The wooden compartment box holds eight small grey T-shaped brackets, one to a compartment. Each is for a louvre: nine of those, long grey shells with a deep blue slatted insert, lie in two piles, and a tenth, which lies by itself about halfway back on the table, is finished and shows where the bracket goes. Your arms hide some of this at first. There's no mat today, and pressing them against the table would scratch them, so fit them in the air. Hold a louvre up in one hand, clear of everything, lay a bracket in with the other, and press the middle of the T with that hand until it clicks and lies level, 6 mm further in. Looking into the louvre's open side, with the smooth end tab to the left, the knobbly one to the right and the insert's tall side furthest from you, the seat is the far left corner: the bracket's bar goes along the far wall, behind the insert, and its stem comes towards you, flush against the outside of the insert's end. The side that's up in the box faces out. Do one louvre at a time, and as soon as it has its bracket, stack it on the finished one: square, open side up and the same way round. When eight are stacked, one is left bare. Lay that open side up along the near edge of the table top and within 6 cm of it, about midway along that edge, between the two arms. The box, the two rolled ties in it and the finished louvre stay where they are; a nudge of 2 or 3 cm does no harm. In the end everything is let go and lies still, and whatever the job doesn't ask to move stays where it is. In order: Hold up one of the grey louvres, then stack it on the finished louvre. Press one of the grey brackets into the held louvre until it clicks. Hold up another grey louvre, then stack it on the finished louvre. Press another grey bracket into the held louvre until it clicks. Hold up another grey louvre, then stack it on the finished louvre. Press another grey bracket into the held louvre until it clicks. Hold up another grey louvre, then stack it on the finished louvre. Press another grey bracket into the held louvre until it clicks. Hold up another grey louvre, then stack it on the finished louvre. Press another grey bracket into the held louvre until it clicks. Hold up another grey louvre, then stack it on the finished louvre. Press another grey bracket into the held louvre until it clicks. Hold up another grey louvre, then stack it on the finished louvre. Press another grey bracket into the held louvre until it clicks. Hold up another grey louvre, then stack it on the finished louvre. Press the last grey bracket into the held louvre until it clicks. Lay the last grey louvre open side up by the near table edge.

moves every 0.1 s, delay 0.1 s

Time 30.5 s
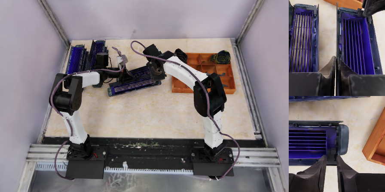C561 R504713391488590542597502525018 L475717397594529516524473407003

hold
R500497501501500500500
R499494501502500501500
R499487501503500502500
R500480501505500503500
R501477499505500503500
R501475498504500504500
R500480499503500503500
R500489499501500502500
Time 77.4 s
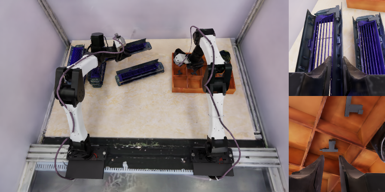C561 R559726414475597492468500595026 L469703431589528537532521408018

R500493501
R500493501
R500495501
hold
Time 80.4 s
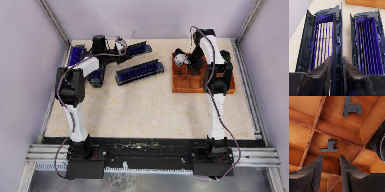C561 R559726414475597493468498595030 L471708428588531537532519407018

R500510499 L532491467505500498490
R500512498499503500500 L527489472506499497490
R500512498 L523492477506498497490
R500509498 L515494485505498497490
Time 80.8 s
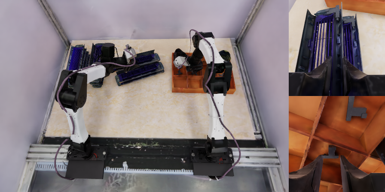C561 R559731414475597493468499595030 L481711417588532534530518406018

R500511497498502500500 L512501488504498497490
R500510498 L508503491504498497490
R500510498498502500500 L505503492504498498490
R500511497497502500500 L505505493503499498490
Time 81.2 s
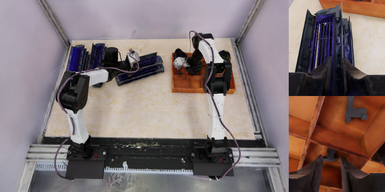C561 R559733415475597494468498595030 L485714414588531536531519407018

R500511496497502500500 L504506495503499498490
R500509496497502500500 L503508496502499498490
R500507496497502500500 L502512495
R500506496497502500500 L502515495
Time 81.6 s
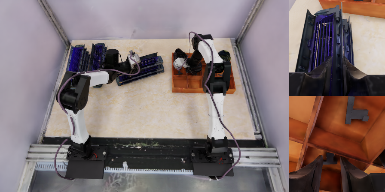C561 R559735415475597493468499595030 L485714413588529537532522408018

R500506496498502500500 L502516494
R500504497 L502519494
R500502497 L502521493
R500502496 L502519493
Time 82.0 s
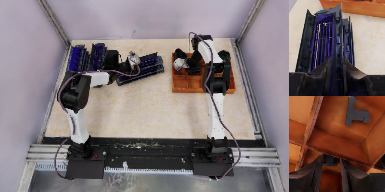C561 R559736415475597492468499595030 L485715414588529538532523408018

R500502495498502500500 L502517493
R500501495 L502514493
R500500496 L502511494
R499500497 L502512493
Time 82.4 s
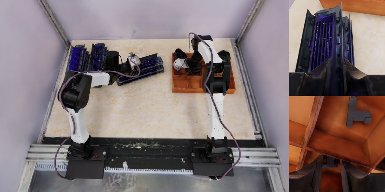C561 R559736414475596492469500595030 L485717414588529538532523408018

R499500497 L502512493
R500500497 L502511494
R500500497 L501507497
R500500497 L501501499
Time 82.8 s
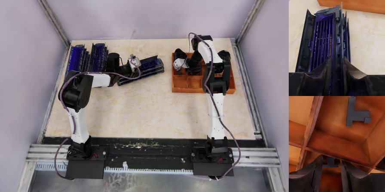C561 R559736414475596492470500595030 L486719412588529537532521408018

R500500497
R500500497
R500500498
R500500498
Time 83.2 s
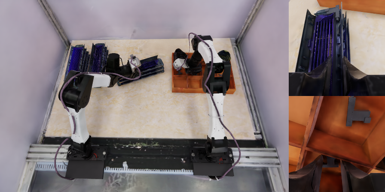C561 R559736414475596492470500595031 L486719412588529538532521408018

R500500498
R500500498 L499499500500501500514
R500500498 L500498500500501500506
R500500498 L500497500500501500505
R500500498 L499497499
R500499498 L499497499499501501515
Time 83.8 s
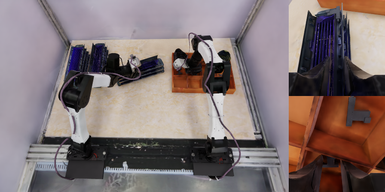C561 R559736414475596492470500595031 L486719412588528538532522408024

R500500498 L499498499499501501515
R500500498 L499498499499501501511
R500499498 L499498499
R500500498 L499497499
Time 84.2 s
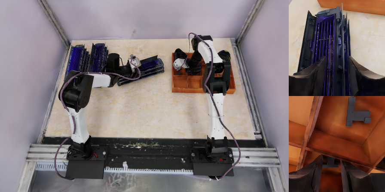C561 R559736414475596492470500595031 L486719412588528538532522408038

L499498499
R500500503 L499495499
R500500506 L500491500
R500500506 L500481501
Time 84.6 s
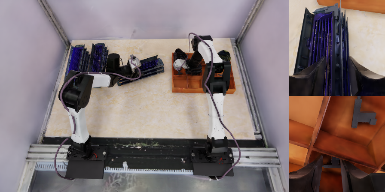C561 R559736413475596489471503596031 L486720412588530537532520407038

R499500505 L500470501
R499500505 L496463504502498499500
R499500505 L491460506503495498500
R500500505 L480466510502489499500
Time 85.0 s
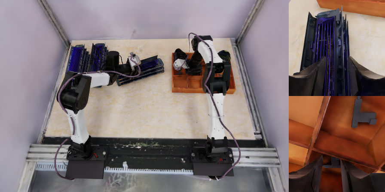C561 R559736413475596489471503596031 L486715412588530537532520408038

R500500505 L470474514500483499500
R500500505 L459481519497477499500
R500500505 L451487521496473499500
R500500505 L458496515495477499500
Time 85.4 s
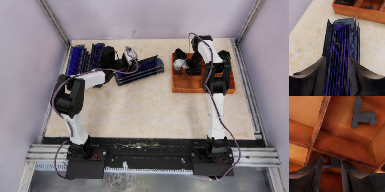C561 R559736413475596489471503596031 L480704416583527548543524413038

R499500504 L458500514494476499500
R499500503 L457500515494475499500
R500500502 L462500513495478499500
L456498515496476498500
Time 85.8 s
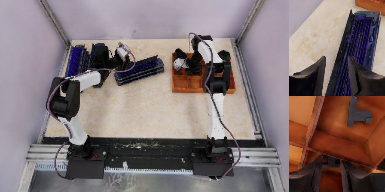C561 R559736414475596492471500596031 L468702421570528565561522424038

R500500498 L454498516496475498500
R500500498 L459500513496478498500
R500500498 L456499514497476498500
R500500498 L454498515497475498500
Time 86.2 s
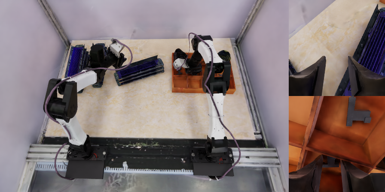C561 R559736414475596492471500596031 L459701425559529575573521435038

R500500498 L460499512497478498500
R500500498 L455499514498476498500
R500500498 L452497516498474497500
L460496514499477497500
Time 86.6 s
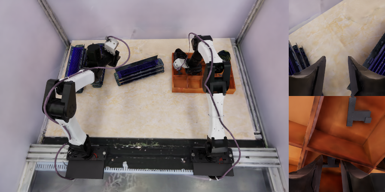C561 R559736414475596492471500596031 L449701428544531584584519449038

L456495516500475497500
L455494519501474498500
L461493517501477498500
L461496518501477498500
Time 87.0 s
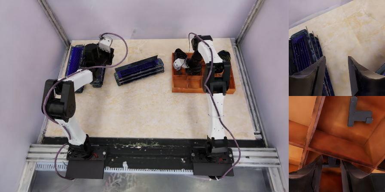C561 R559736414475596491471501596031 L438700432525531592593519468038

L464502516500479498500
L465508515499480498500
L469510513499482498500
L473511511499484498500
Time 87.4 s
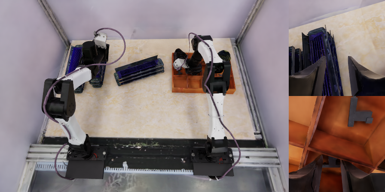C561 R559736414475596491471501596031 L430699436511531595597519483038

L477511510499487498500
L480509510500488498500
L481508509500490498500
L484510508501491498500
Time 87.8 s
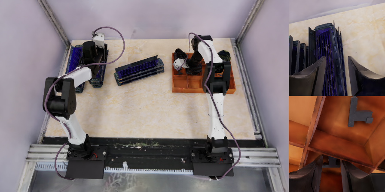C561 R559736414475596491471501596031 L427701437505532595598518489038

L487510507501493498500
L489511507502494499500
L490509507502494499500
L490506506503495499500
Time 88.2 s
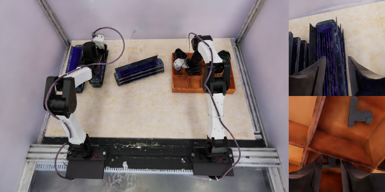C561 R559736414475596491471501596031 L426704437503533594598518491038

L491505505502495498500
L491504505502495498500
L491505505502495498500
L491505505502495499500
